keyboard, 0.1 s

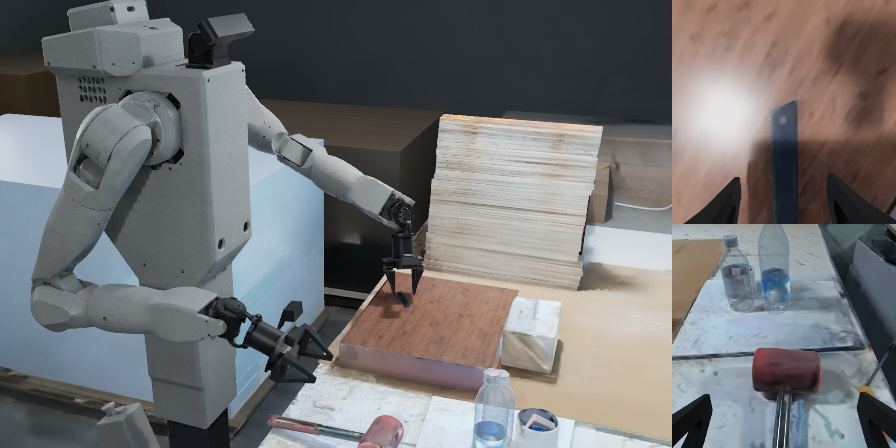R -33 759 1261, 89 33 -32, -34 2 -94, 89. L 183 849 1799, 3 95 -30, -99 -1 -12, 53. Base. Camera 935, 0 34 94, 100 0 0

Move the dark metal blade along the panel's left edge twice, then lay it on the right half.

L> f1
